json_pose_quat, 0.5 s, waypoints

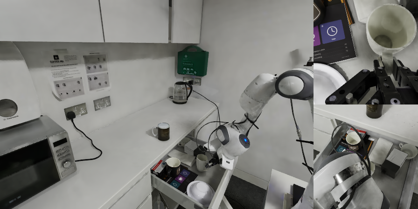R 487 -45 -123, 52 -11 -85, -24 -97 -2, 18. Camera 225 763 612, 61 -71 -36, -76 -65 -2
{"arm": {"position": [0.487, -0.045, -0.123], "rotation": [0.024, 0.953, -0.121, 0.276], "gripper": 0.018}}

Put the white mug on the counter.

{"arm": {"position": [0.488, -0.049, -0.081], "rotation": [0.046, 0.945, -0.160, 0.281], "gripper": 0.000}}
